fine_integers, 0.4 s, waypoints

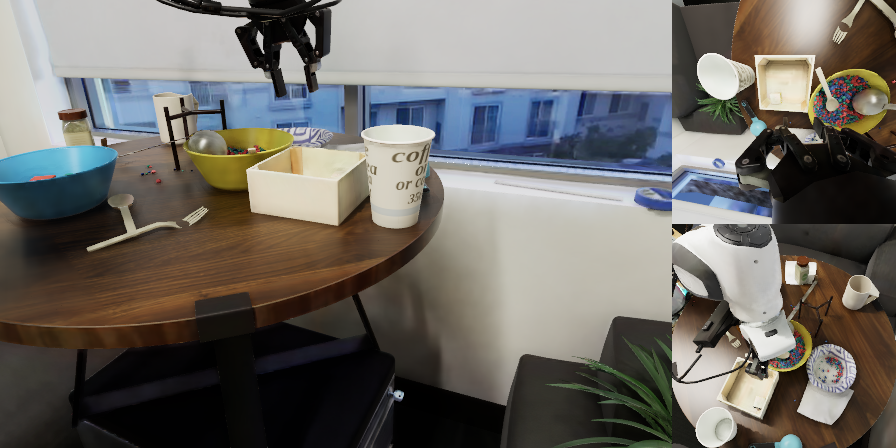R 591 26 154, 13 -11 -98, -37 92 -15, 49. Camera 153 -481 245, 64 64 -42, 70 -72 -2
59080,2589,15360,-5855,29667,-2055,4890

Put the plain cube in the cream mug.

59266,-3517,9341,-5261,29427,-2698,4819
